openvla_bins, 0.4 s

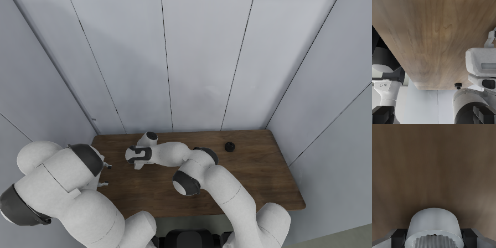R -338 235 1179, -50 60 62, 9 76 -65, 49. L -410 266 908, 89 24 40, -9 -75 65, 76. Camera 1067, 1 -65 -76

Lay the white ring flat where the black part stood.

124 122 119 128 128 129 255 128 128 128 127 128 128 255
